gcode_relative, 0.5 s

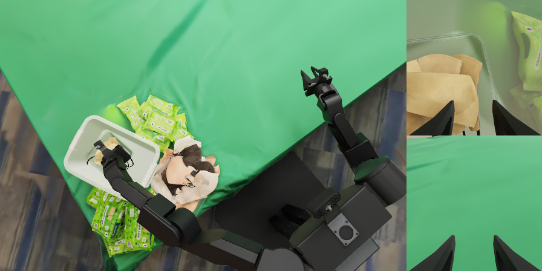R 412 -389 158, 88 -28 -38, -31 -95 -1, 42. L 672 402 84, 51 -19 -84, -5 -98 19, 40. Camera 364 204 1437, 9 -8 -99, -64 -76 0

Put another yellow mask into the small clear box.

T1 G91 G1 X0.0 Y0.0 Z0.0 A0.0 B0.0 C0.0 S41.8
T2 G91 G1 X-25.1 Y8.4 Z86.2 A7.0 B-3.9 C13.9 S42.1
